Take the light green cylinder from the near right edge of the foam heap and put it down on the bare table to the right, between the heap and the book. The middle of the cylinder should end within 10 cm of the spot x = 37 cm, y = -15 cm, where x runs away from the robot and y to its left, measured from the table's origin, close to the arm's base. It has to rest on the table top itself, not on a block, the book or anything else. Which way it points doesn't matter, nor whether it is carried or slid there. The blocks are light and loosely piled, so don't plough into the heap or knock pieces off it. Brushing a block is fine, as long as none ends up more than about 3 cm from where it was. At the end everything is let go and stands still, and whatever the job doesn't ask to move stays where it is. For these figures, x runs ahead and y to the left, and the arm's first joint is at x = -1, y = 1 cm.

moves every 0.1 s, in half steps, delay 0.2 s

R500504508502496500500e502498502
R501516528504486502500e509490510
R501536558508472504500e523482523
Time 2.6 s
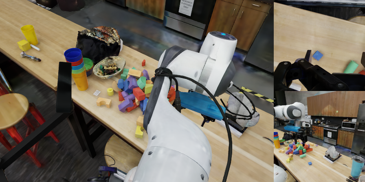C547 R547651353493599489410499544088e500597255

R497562592514454507500e536470540
R490586620518440509500e547460558
R483606637519430511500e556454575
R475620645521424511500e560454587
R469628645522420509500e561456599
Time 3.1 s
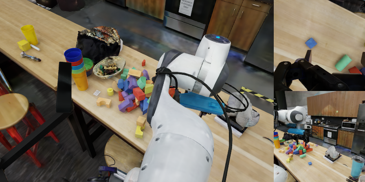C547 R548660366494600496403496523088e504594260

R465632636524420507500e559460605
R462632622524422505500e553468605
R463626604522428501500e545476600
R464614584520436499500e537482592
R469598567518444497500e528488579
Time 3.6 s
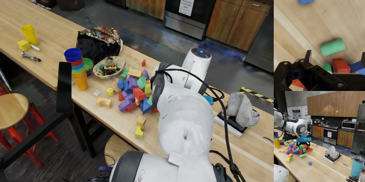C547 R544681390492599506403493477088e513587275

R474576549516456497500e519494561
R480548531512468499500e512496539
R487522515508482500500e507498516
R492504508506490502500
R494494504504496502500
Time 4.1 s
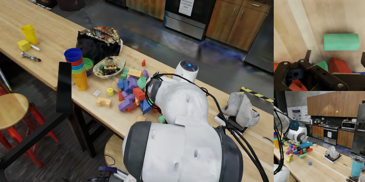C547 R539701403492599512417500444088e518584291

R494492502
R492492502
R492492502
R494494502
R496494500
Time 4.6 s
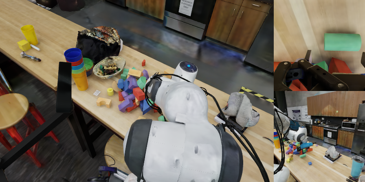C547 R539702403491599513418500442088e519584292

R498494498
R498494496
R498496496
R498498496
R498500496
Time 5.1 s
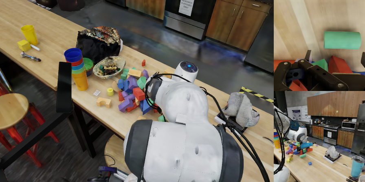C547 R538702404491599514419500442088e519584292

R498502494
R498502496
hold
hold
hold
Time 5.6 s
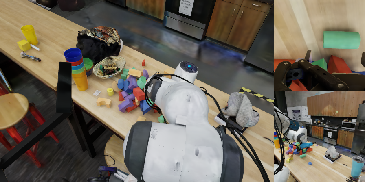C547 R538701404490599514419500442088e519584291

hold
R495510482
R490522465500498500500
R490520467
R491528480
R494532494
R496530504
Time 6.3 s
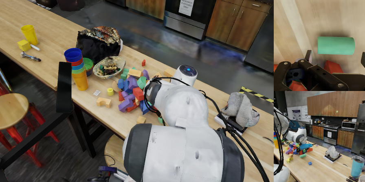C547 R537704400490599513419499442088e519584290

R498534508
R499534512
R501536514
R503536514
R503536516
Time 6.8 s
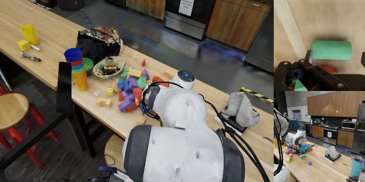C547 R536708398490598515419500441088e519584290

R503534516
R503534516
R503530514
R503524512
R503518512
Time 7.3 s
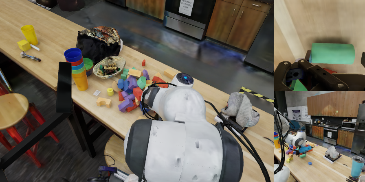C547 R535712399490598515419500441088e519584293

R503514512
R503512512
R505512512
R504512510
R504510510
R502506508
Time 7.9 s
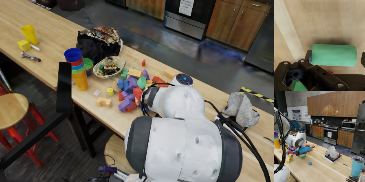C547 R535713399490598515419501441088e519584295

R502500508
R502496506
R502494504
R500496500
hold
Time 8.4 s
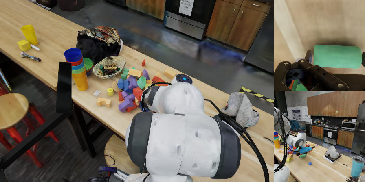C547 R536715401491599514419501441088e520584297

R498498496
R498498496
R498498496
R498498496
hold
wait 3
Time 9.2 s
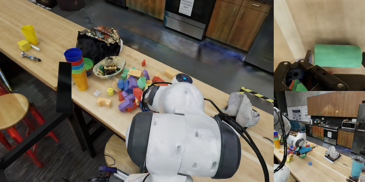C547 R536715401490599514419500441088e520584297

R500498500500500500460
R500498500500500500460
R500498498500500500460
R498502496500500500460
R500502496500500500460
R500502496500500500460
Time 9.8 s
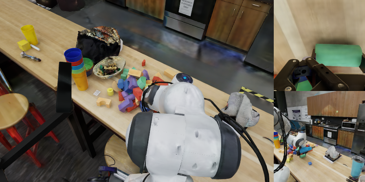C547 R536714401490599514419500441071e520584297

R500502496500500500460
R500502496
R500502496
R500502496
R500502496
R500502496
R500502496
R500502496
R500502496
R500502496
hold
R506476490
R513452485
R538422468
R564396459
R582398452
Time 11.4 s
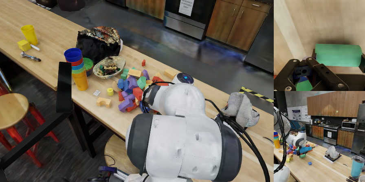C547 R536712399489599513419499441070e520584295

R591410450504500494490
R590428454502500494490
R590448454500500494490
R592462453498498494490
R596468453498498492490
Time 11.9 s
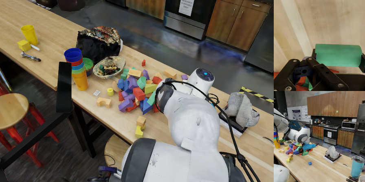C547 R548698390487598515419498442070e518586279

R600474453498500492490
R602478453498500492490
R602480453498500492490
R604486455498500492490
R606492455496500492490
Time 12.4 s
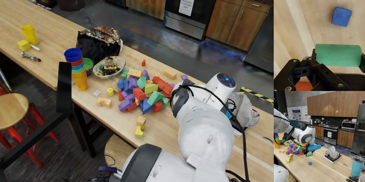C547 R563696381487598515419498441070e517587274

R606496455496500492490
R606506455496500494490
R608518457494502494490
R610528459492502492490
R606542467492502492490
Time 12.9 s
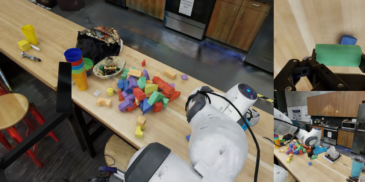C547 R576697371486598517419499441070e518587273

R597550477491500490490
R585550484491500490490
R575544490490500492490
R566534495492500492490
R556526501494500494490
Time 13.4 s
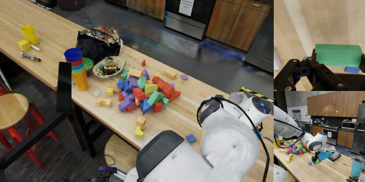C547 R586704365486598518419499441070e521586277

R550520506496502494490
R544516510496502494490
R539516512496502494490
R537516514496502494490
R535518514496502494490
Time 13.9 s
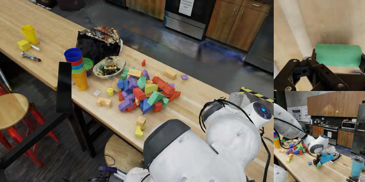C547 R590711362487598515420499441070e524585283

R535518512496502494490
R533512512
R533508512
R531504512
R531504512
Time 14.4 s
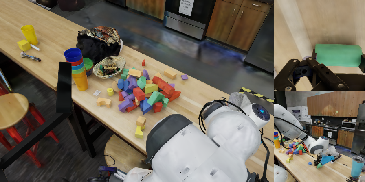C547 R591714362488598515419499441070e526585286

R531504512
R531504512
R531504512
R531502512
R531502512
R531502512
R531502512
R531502512
R531502512
R531502512498500496519
R531502512498500496519
R531498512498500494519
R528494509498502496512
R518464501
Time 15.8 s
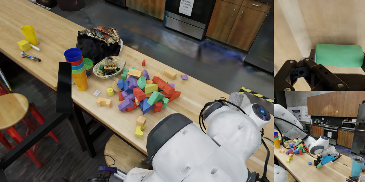C547 R593714362489598515419500441083e526585286

R514432495
R517390487
R513356477
R505376474
R497410474
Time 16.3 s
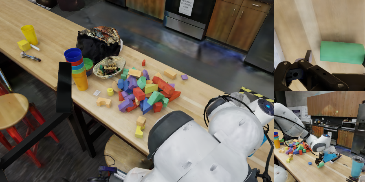C547 R597708364489598515420500440088e526585287

R491452476
R489478475494504498500
R489490483494502498500
R491494490
R492498494
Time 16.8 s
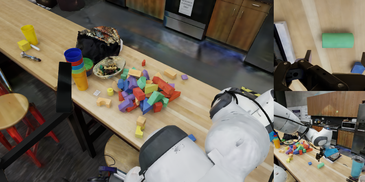C547 R598695362489598515419500441088e522586279

R496498496
R498500496
hold
hold
hold
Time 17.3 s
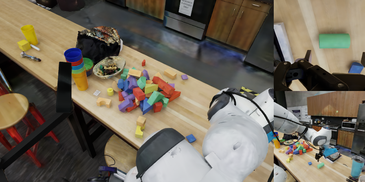C547 R597694360490599514419500441088e520586278

hold
hold
hold
hold
hold
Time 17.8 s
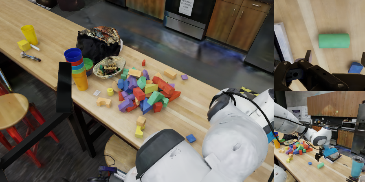C547 R597694360490599514419500441088e520586277

hold
hold
hold
hold
hold
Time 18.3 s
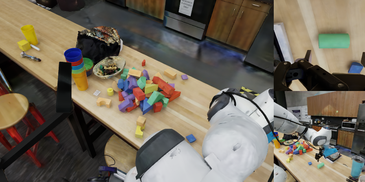C547 R597694360490599514419500441088e520586277

hold
hold
hold
hold
hold
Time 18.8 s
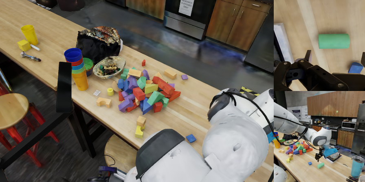C547 R597694360490599514419500441088e520586277

done
